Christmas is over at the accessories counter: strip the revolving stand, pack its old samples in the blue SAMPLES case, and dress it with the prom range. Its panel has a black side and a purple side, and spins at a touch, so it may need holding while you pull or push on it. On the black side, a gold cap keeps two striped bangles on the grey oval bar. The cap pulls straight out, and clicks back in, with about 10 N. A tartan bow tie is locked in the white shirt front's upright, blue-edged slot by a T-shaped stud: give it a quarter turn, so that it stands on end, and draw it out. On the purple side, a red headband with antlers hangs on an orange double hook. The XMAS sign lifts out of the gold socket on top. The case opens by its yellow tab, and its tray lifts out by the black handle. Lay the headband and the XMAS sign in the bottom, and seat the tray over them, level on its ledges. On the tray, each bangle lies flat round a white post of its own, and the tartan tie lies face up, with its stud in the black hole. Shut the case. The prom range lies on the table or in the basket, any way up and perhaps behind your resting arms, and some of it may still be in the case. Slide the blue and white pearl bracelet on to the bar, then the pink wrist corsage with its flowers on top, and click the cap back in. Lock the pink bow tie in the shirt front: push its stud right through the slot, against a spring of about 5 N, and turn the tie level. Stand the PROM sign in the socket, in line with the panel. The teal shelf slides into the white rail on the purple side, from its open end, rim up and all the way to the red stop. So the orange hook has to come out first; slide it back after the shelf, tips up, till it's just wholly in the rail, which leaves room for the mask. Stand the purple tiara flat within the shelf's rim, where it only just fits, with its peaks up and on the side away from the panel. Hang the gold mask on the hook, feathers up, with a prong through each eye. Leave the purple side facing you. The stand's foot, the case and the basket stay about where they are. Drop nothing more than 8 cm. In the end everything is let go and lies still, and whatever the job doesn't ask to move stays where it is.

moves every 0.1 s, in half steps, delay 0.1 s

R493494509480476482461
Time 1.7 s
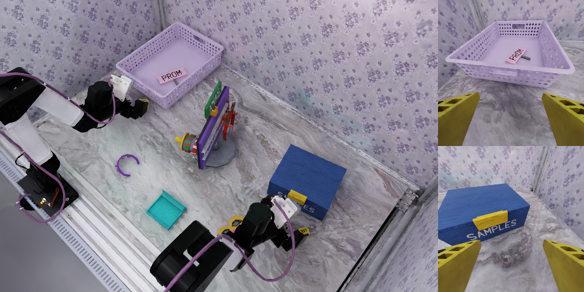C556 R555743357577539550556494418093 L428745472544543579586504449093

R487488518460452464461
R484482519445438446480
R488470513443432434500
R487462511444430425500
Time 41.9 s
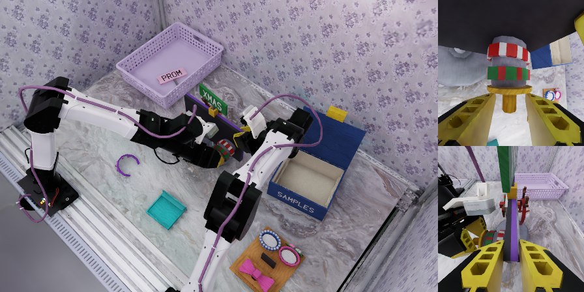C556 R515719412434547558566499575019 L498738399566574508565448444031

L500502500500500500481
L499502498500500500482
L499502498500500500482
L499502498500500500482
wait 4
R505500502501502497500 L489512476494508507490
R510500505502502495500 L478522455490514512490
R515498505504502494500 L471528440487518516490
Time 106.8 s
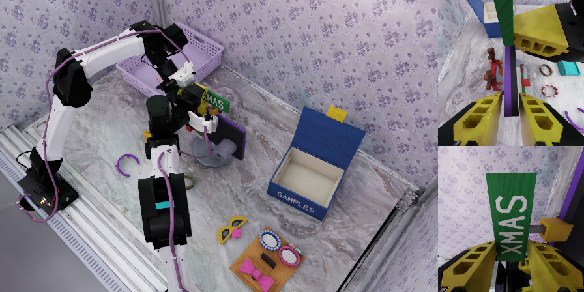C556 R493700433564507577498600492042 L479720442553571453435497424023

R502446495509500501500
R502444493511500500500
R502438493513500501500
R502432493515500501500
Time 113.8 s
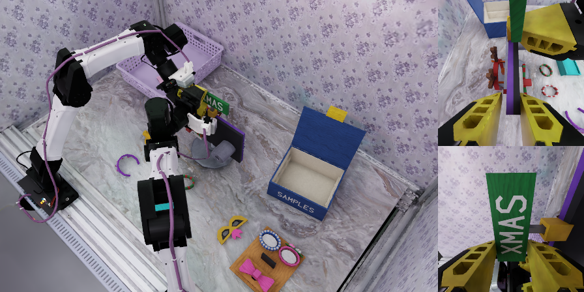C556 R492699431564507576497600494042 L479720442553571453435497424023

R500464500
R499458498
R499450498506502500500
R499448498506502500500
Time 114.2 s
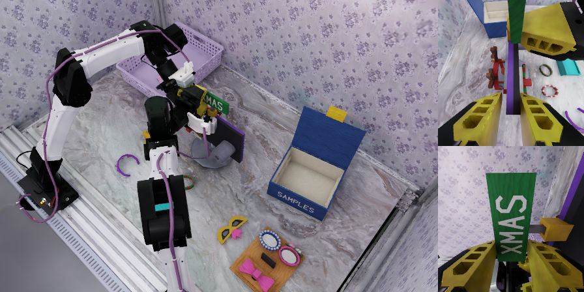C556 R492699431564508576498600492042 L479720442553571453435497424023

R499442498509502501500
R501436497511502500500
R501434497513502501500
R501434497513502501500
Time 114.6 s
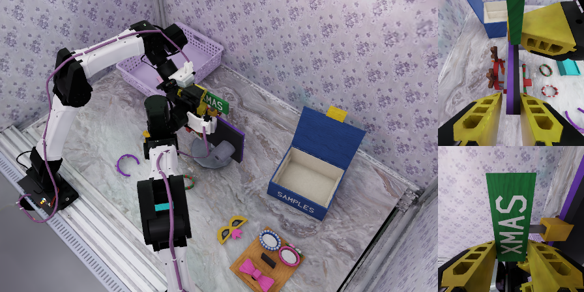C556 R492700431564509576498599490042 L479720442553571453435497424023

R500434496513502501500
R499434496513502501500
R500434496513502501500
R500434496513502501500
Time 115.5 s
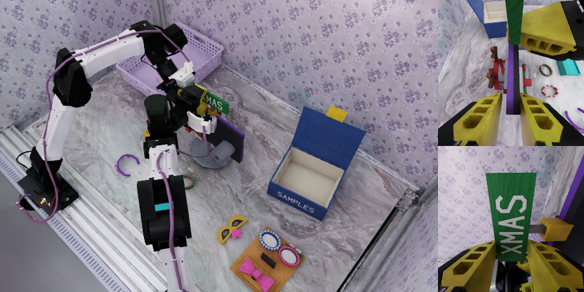C556 R492700431564510576497599489042 L479720442553571453435497424023

R500448496516504502500
R500452496516504502500
R500458496516504502500
R502462495516506502500
R502468493516506502500
R502472493516506502500
R502478495515506501500
R502484495515506501500
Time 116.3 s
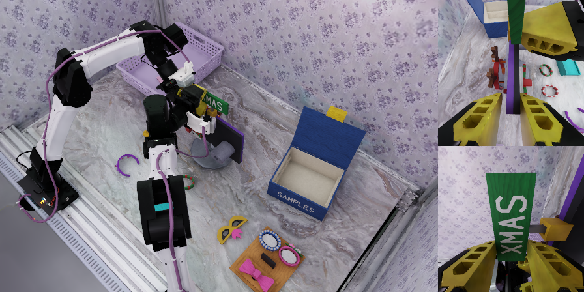C556 R492700431565510575497599490042 L479720442553571453435497424023

R500488496513506501500
R501496497511506500500
R501496497509504501500
R502496499509504501500
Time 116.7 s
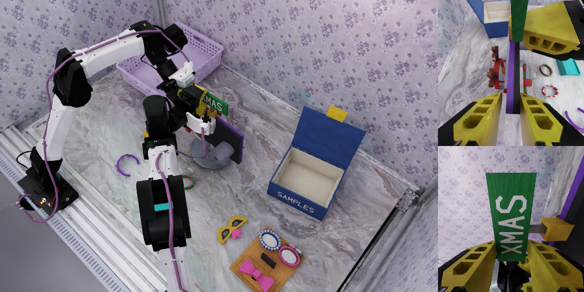C556 R492699431566508575497600492042 L479720442553571453435497424023

R502498499509504501500
R502498499509504501500
R502498499509504501500
R502498499509504501500
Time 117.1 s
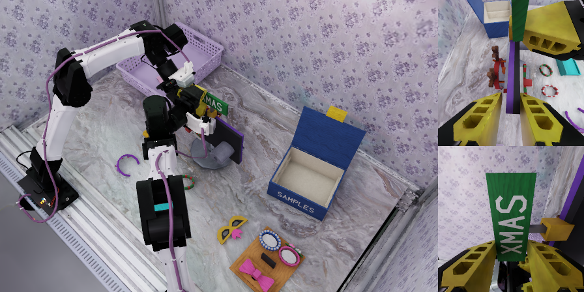C556 R492699431566508575497600492042 L479720442553571453435497424023

R502498499506502500500
R501498502506502500500
hold
hold
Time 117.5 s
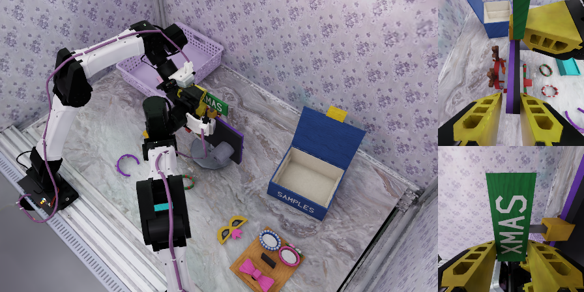C556 R492698430567506574496600495042 L479720442553571453435497424023

R501500502
R501498504496500500500
R500496504
R500490504495498498500
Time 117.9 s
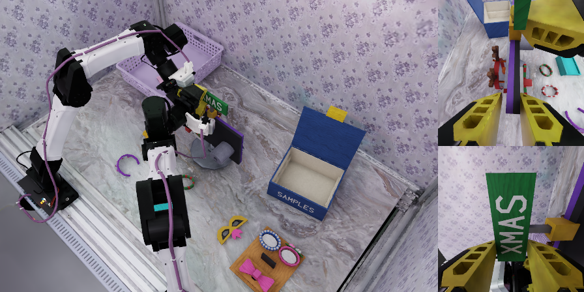C556 R492697430567505574496600497042 L479720442553571453435497424023

R500488504
R500484504495498498500
R501478504
R501476504495498498500
R501470504
R501464504
R501464502
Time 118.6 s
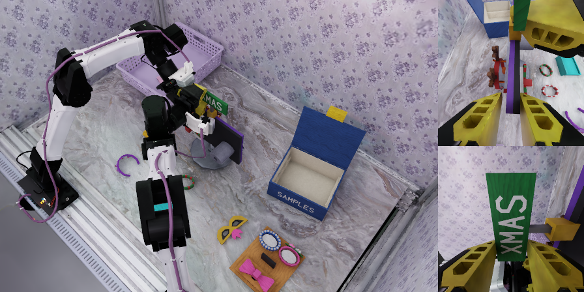C556 R492697430567506574497600495042 L479720442553571453435497424023

R501460502
R501456502501498502500
R501454502
R503456501
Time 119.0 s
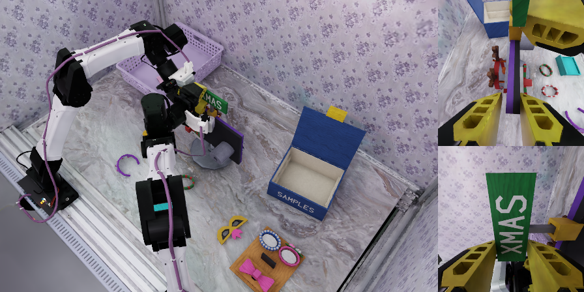C556 R492695431568506573497600494042 L479720442553571453435497424023

R502464499
R503466501
R504468500
R504468500
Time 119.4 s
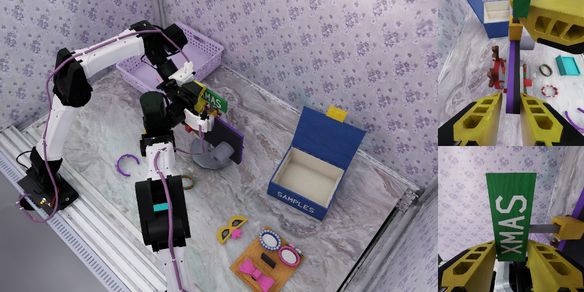C556 R492695431568506573497600494042 L479720442553571453435497424023

R504470499
R504474499505496502500
R503482501505496502500
R503494503
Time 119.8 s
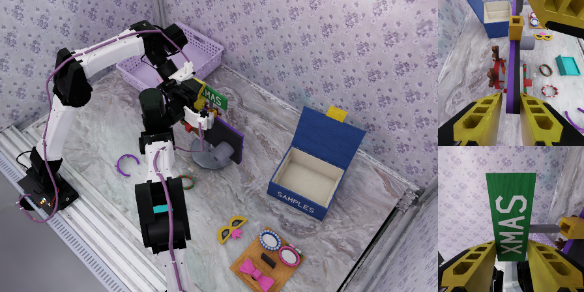C556 R492691430568506573497600495042 L479720442553571453435497424023

R504502505
R501504504
R501504502
R501504502
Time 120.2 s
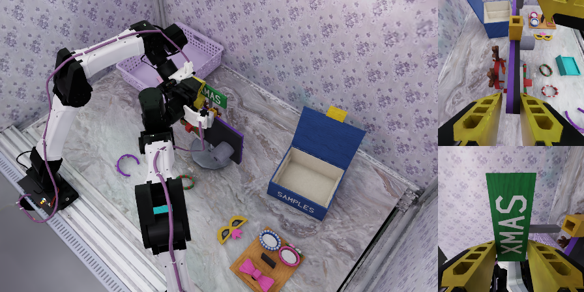C556 R491690430567506574496600496042 L479720442553571453435497424023

R503504501
R503504501
R503504501
R503504501
R503504501
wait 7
R524544480460492500500 L501500497
R547584461420484503500 L500500496
R590570432401484510500 L500502494
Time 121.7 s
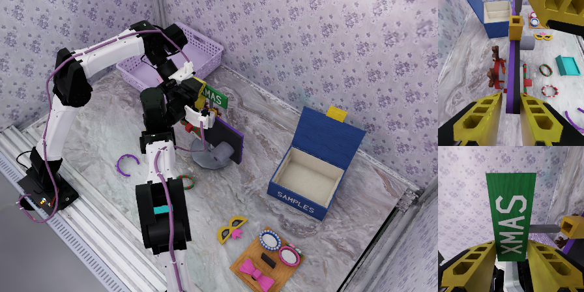C556 R494695430564514576496599484042 L479720442553571453435497424023

R618534406401486516500 L496502491
R630522397409490524500 L493500488
R623518397417488529500 L492494486
R608544407426486535500 L495488487
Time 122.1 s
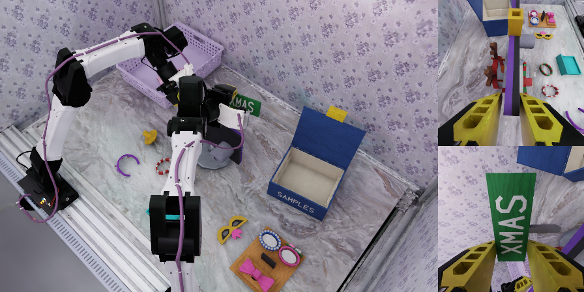C556 R519693419561547564487585450042 L478722441552571453435496424023

R599574417431486539500 L498486490
R586628427432488545500 L501490491502500499495
R576670435432488552500 L501492491501500502495
R562690432431490556500 L499494492
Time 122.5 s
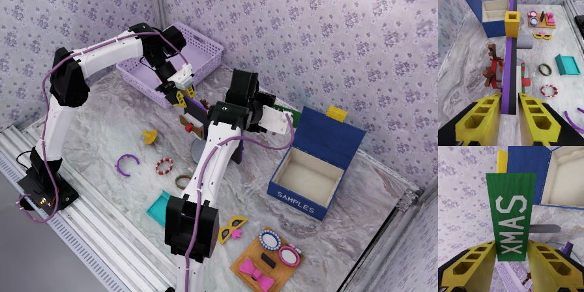C556 R540699408550571550472568432042 L478721441553571453435498424018

R556682429439492558500 L499494492
R558658433448494554500 L498494494
R561644436453498552500 L497494497
R551622448461498545500 L497496499
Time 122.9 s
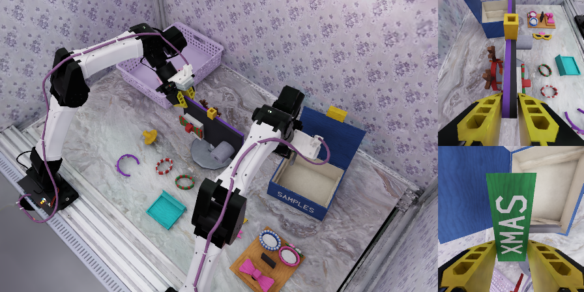C556 R556722400531590531456542421042 L478720440553571453435498424018

R537608456467498538500 L497498499
R515584466473496530500
R506564476479494523500
R492546479483494517500
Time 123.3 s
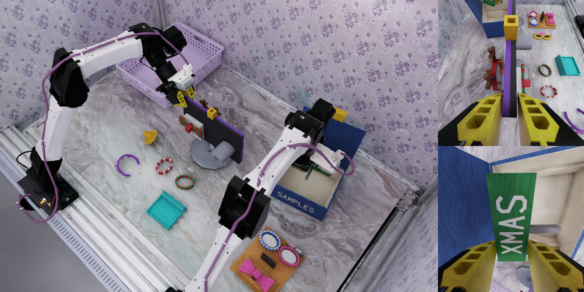C556 R567733398521595524451532419042 L478720440553571453435498424018

R483538477484494515500
R476536475483496513500
R477534479483496513500
R479534478483496513500
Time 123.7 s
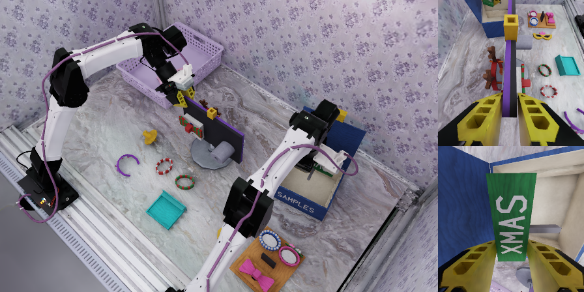C556 R567733398520595525451531419042 L478720440552571453435498424018

R479534478485496512500
R482532481486496509500
R486526486490498508500
R490516491493500505500
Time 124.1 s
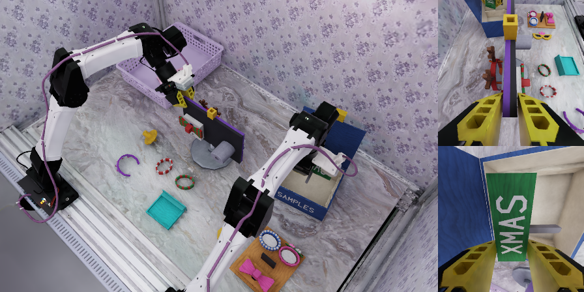C556 R566735396516596521451526417042 L478720440552571453435497424018

R494512496
R497510497
R497508499
R498504501
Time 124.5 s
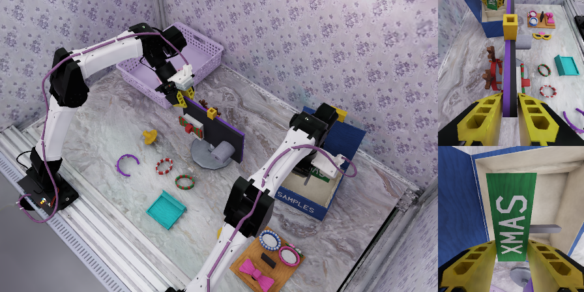C556 R565737395515597519451524416042 L478720440552571453435497424018

hold
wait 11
R511508511507500495500
R520518520512500491500
R515536516510498492500
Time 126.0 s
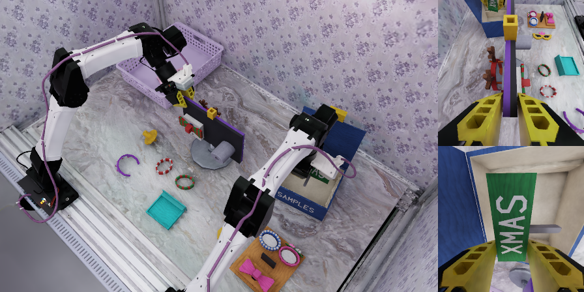C556 R564740395514598517450522416042 L478720440552571453435497424018

R511526513512498491500
R511510511513498489500
R512492515515498488500
R512478515517498487500
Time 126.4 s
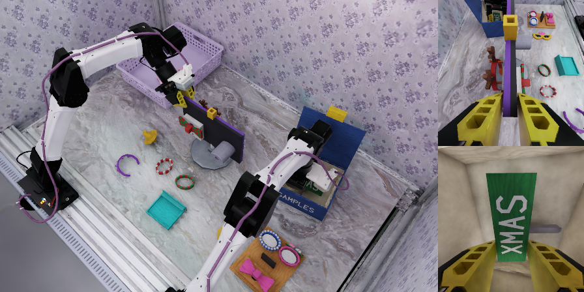C556 R563756393510599513450516415042 L478720440552571453435497424018

R511474513517498487500
R509472512515500488500
R511478511511500489500
R508486510510498492500
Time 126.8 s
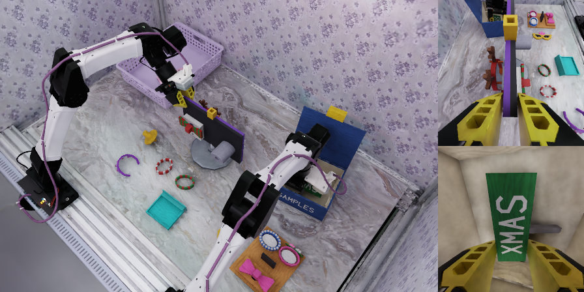C556 R563758393512598515450519415042 L478720440552571453435497424018

R507492506508498493500
R507492506508498493500
R507492508507498495500
R507492506505500496500
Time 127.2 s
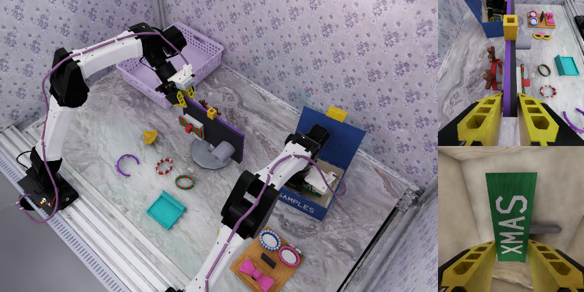C556 R563758393513598516450520416042 L478720440552571453435497424018

R507492506505500496500
R507490506505498496500
R507488506507498495500
R507490506505498496517
R507490506505500496517
R506488504505500496511
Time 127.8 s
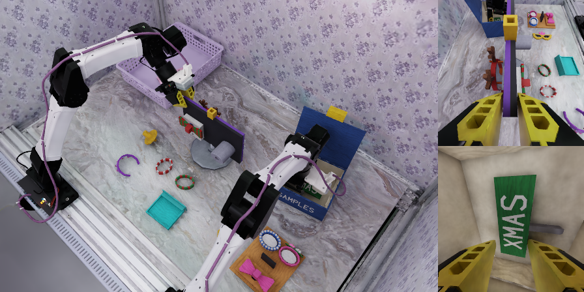C556 R564758394514598517450522416058 L478720440552571453435497424018

R503488501
R500490500
R500486500
R500486500
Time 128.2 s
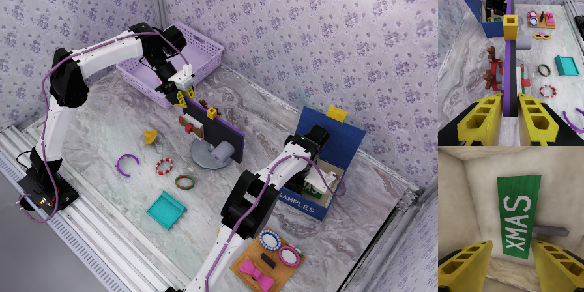C556 R564758394514597518451523416058 L478720440552571453435497424018

R500486500
R500486500
R500488500
R500488500
R500490500
R500494500
hold
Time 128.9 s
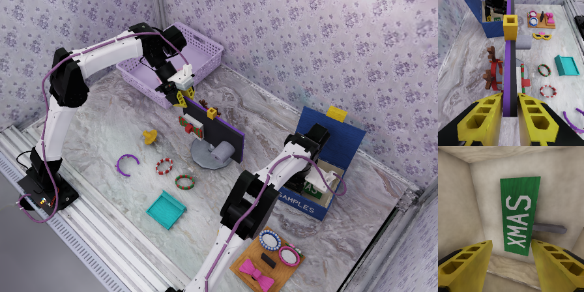C556 R564757395515597519451524416058 L478720440552571453435497424018

hold
hold
R484476480491498505500
R470450460483496513500
R486406475487480501500
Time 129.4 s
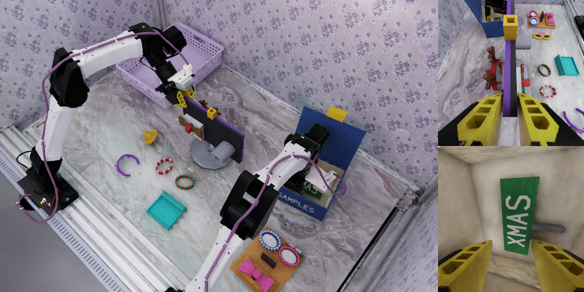C556 R564756394514598517451522416058 L478720440552571453435497424018

R508368499497466486500
R500384489491436478500
R478422464476414477500
R456468435460398479500
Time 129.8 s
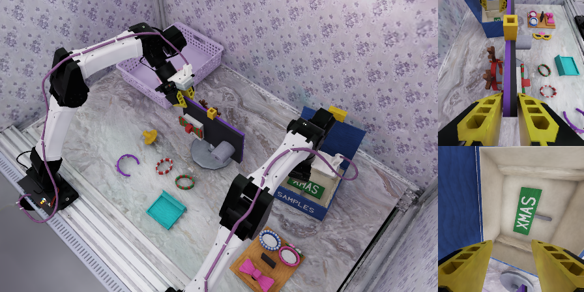C556 R564738394517596521469525408058 L478720440552571453435497424018

R451492429454388479500
R455502432452382482500
R458500441454378481500
R459496447455376483500
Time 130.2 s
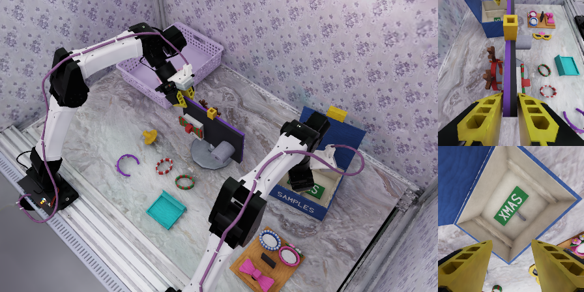C556 R558735383517598512521508403058 L478720440552571453435497424018

R459498447456374485500
R461500448457374489500
R462504446455376489500
R463510448456376491500
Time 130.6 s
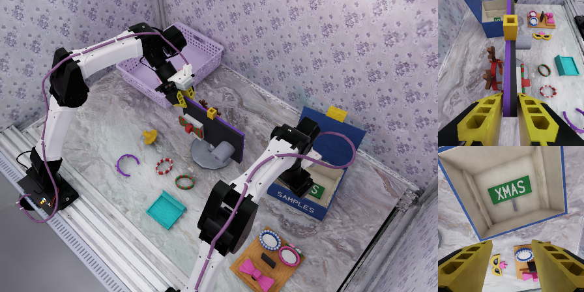C556 R552734374518598504572490431058 L478720440552571453435497424018

R462512450455376494500
R463516452455376496500
R464520452456376497500
R466524451455376500500
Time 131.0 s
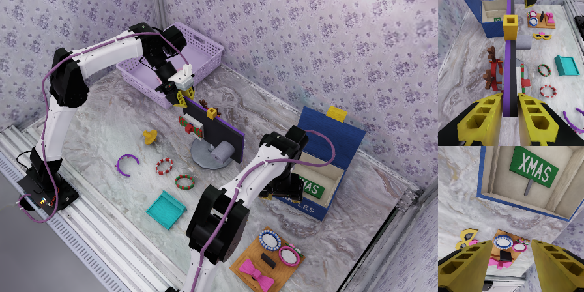C556 R545735364519598495597481486058 L478720440552571453435497424018

R469524452456378504500
R472526461458384503500
R473528463461390504500
R478536470467410504500
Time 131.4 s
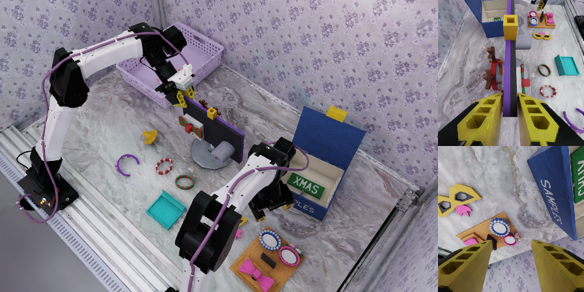C556 R539739356521597487589487544058 L478720440552571453435497424018

R485542472474430504500
R495544476480456503500
R502542478484476504500
R505528490492488501500
